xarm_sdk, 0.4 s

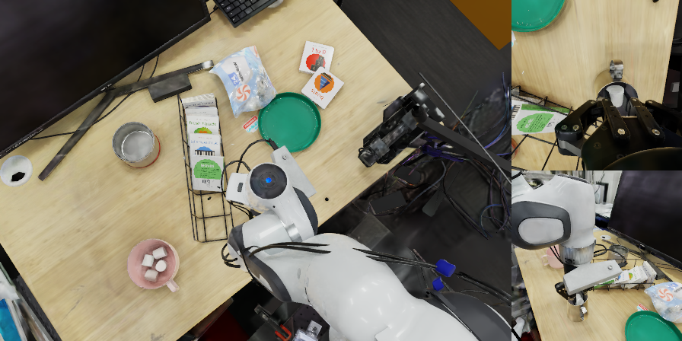R 407 -76 78, 0 0 -100, -98 22 0, 25. Camera 327 44 1170, 14 -15 -98, -71 -71 1
arm.set_servo_cartesian([406.7, -76.0, 77.8, -179.9, -0.2, -102.6])
arm.set_gripper_position(242)

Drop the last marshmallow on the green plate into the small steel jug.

arm.set_servo_cartesian([405.5, -71.4, 76.4, -179.8, 0.0, -102.4])
arm.set_gripper_position(240)
